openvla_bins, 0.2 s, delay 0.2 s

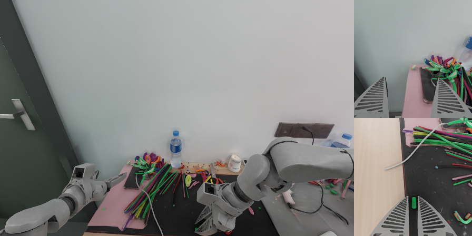R 80 393 513, -42 77 48, 16 -45 88, 18. L -296 252 643, 7 2 100, 100 5 -7, 119. Base. Camera 615, 0 -89 -46

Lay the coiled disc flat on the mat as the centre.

129 120 125 128 129 128 51 128 128 128 128 128 128 252 128 128 128
